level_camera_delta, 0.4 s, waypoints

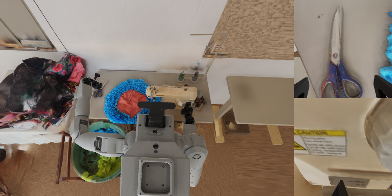R 376 1415 663, 3 45 89, 100 1 -3, 0. L -457 1356 854, 21 88 43, 89 1 -46, 76. Camera 1474, 1 88 47, 100 -1 0

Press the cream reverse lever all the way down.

R500483495498500500513 L500500500500500500501
